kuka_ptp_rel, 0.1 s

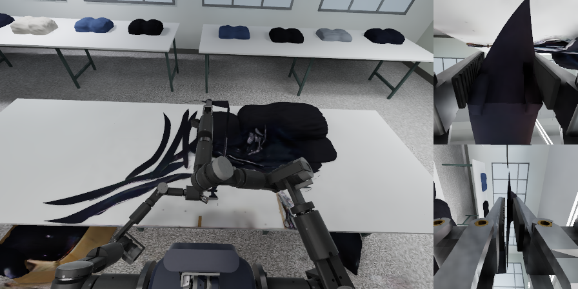R joints 15 107 44 -86 -1 111 -42, 554 6 763, 100 -2 -1, 1 1 100, 8. L joints -113 -89 124 -75 -82 54 -107, 541 -40 78, 9 -96 -26, 99 10 -1, 48. Camera -53 -17 1211, 67 -1 -74, 1 -100 3

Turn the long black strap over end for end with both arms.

R: PTP_REL {A1 -0.12, A2 -0.71, A3 0.05, A4 -0.75, A5 0.37, A6 0.15, A7 -0.16}
R: GRIP(2.1)
L: PTP_REL {A1 -0.06, A2 0.90, A3 0.36, A4 -1.11, A5 0.53, A6 0.14, A7 -1.61}
L: GRIP(43.4)
